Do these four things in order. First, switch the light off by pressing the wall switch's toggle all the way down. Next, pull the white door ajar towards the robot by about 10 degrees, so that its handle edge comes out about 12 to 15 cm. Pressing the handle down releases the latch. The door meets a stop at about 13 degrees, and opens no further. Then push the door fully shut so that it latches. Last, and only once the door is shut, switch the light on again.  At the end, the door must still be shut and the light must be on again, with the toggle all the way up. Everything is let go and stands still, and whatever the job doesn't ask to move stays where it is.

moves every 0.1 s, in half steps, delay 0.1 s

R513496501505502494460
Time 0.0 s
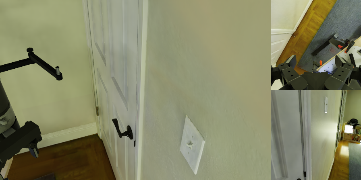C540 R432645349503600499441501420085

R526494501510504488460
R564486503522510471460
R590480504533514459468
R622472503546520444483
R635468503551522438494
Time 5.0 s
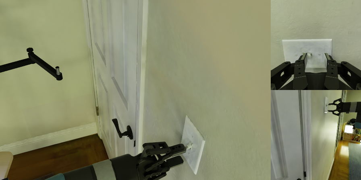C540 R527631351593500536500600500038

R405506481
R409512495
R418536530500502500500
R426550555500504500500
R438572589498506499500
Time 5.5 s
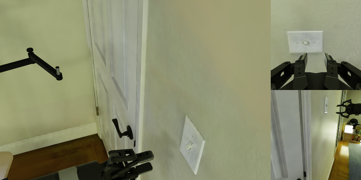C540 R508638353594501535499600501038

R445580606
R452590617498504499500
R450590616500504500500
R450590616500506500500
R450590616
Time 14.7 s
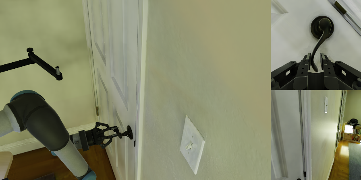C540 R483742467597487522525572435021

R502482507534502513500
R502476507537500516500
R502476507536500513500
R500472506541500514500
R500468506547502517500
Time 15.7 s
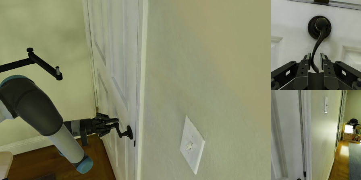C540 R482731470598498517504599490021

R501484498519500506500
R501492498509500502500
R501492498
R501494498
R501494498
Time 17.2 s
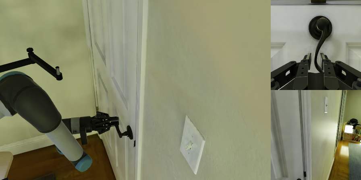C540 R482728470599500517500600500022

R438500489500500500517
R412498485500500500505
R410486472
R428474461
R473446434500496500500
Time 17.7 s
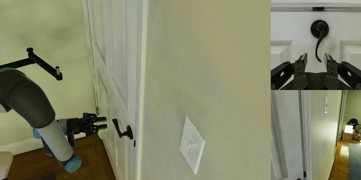C540 R468727465599500517500600500038

R505424415
R538404395500494500500
R545400393
R550400387500494500500
R549400389
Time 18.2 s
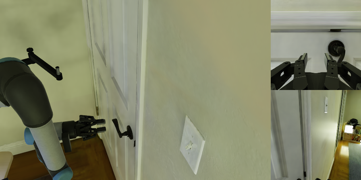C540 R473707442598500520500600500038

R550400387500494500500
R550400390500494500500
R552400389500494500500
R550400390500494500500
R550400387
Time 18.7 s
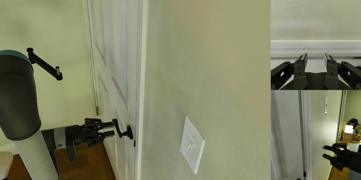C540 R483686419597500525500600500038

R549402389500494500500
R550402387
R550402390500494500500
R550402390500494500500
R552400389500494500500
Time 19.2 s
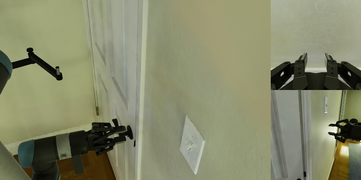C540 R495663394596500528500600500038

R549402389500494500500
R552400389
R552402389500494500500
R552400389
R545410399500494500500
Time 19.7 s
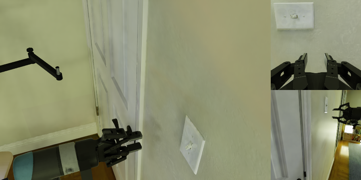C540 R506641369595500533500600500038

R540418411
R530444438
R520462456500498500500
R509484481
R505492491
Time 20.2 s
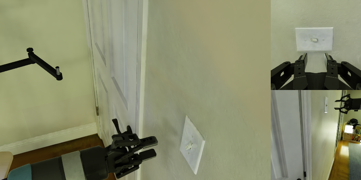C540 R513627353594500535500600500038

hold
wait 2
R514500499
R527500497
R555498492
R574500490
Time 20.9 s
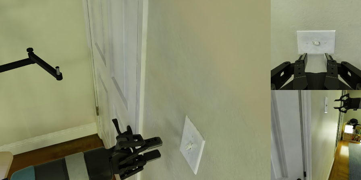C540 R516625352594500535500600500038

R579500500
R570504511
R548506515
R535506512
R515498507
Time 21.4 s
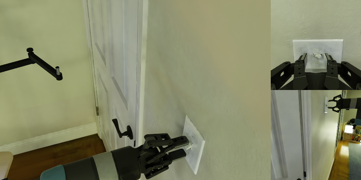C540 R531625352594499535501600500038

R507490504
R499486502
R497482500
R496484499
R496488499
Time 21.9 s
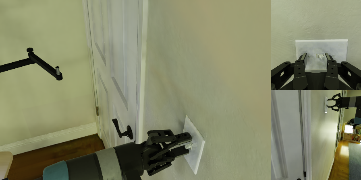C540 R532622353594500535500600500038

R498494499
hold
hold
hold
hold
R487500494500500500540
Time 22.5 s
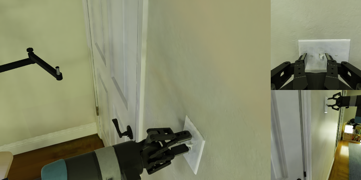C540 R531621353594500535500600500038

R472500489500500500540
R436500476500500500540
R413500467500500500534
R394500461500500500523
R394500461500500500511
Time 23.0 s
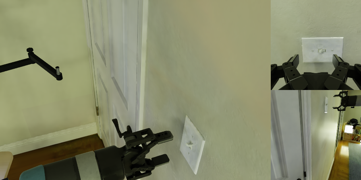C540 R520621348594500535500600500079

R418502469
R445502478
R478500492
R490500496
hold
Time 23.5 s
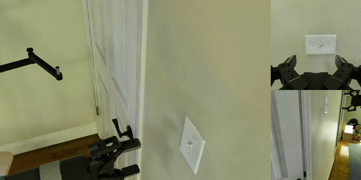C540 R506621343594500535500600500085

hold
hold
hold
hold
hold
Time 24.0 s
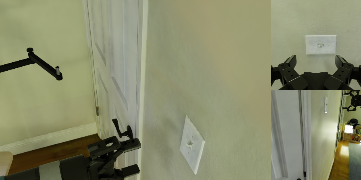C540 R506621343594500535500600500085

hold
hold
hold
hold
hold
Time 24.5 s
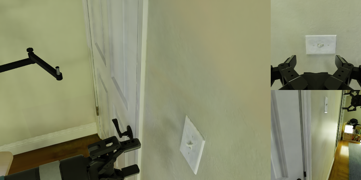C540 R506621343594500535500600500085

hold
hold
hold
hold
hold
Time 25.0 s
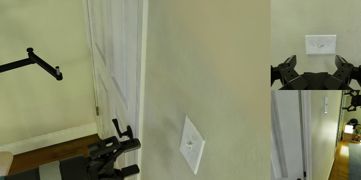C540 R506621343594500535500600500085

done
